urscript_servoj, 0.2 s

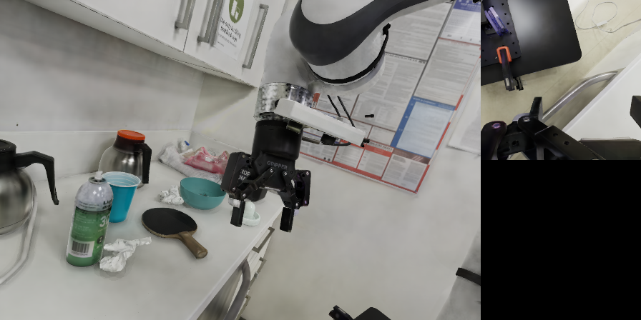R joints 10 -26 16 -149 23 109 27, 267 209 228, -32 15 -94, 27 96 6, 88. Camera 42 511 407, 70 -68 -22, -62 -73 28
servoj([0.1808, -0.4463, 0.2791, -2.6056, 0.4077, 1.9086, 0.4642])
rq_move(0)

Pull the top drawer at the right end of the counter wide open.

servoj([0.1454, -0.5348, 0.1935, -2.7405, 0.4262, 2.0212, 0.3556])
